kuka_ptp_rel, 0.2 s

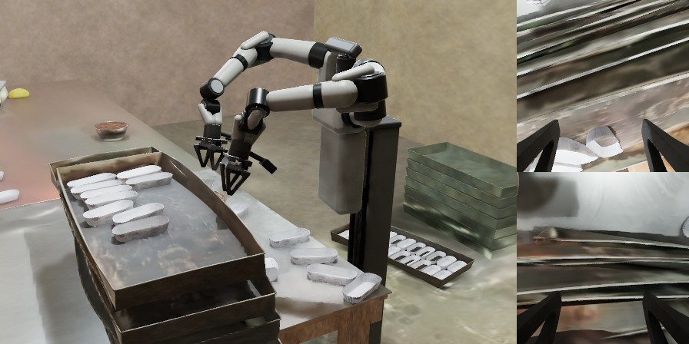R joints -94 50 -93 -97 -52 -48 -22, 402 -129 271, 18 19 -97, -28 95 14, 67. L joints -86 61 -74 -104 -52 -53 -52, 441 223 325, 36 17 -92, 11 97 22, 67. Camera 858 1644 914, -31 -89 -34, -94 33 0

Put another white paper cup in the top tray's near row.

R: PTP_REL {A1 -0.06, A2 1.63, A3 -2.67, A4 -5.14, A5 0.20, A6 5.23, A7 -2.26}
R: GRIP(82.4)
L: PTP_REL {A1 -1.16, A2 4.49, A3 -3.71, A4 -6.77, A5 0.70, A6 4.30, A7 -1.84}
L: GRIP(82.2)
